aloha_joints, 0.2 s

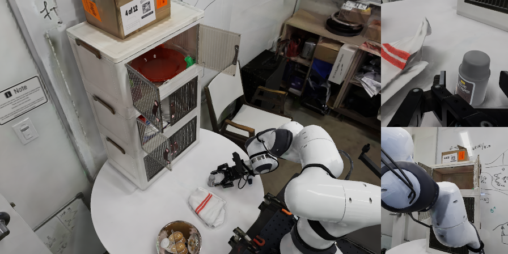R joints -53 101 13 -62 64 114 21, 525 -180 40, 57 75 -33, 79 -61 0, 68. Camera 5 539 1357, 48 -50 -72, -72 -69 0
[-0.921, 1.756, 0.218, -1.088, 1.113, 1.993, 0.365, 0.78]

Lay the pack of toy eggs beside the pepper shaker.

[-0.952, 1.696, 0.200, -1.154, 1.101, 1.979, 0.356, 0.79]
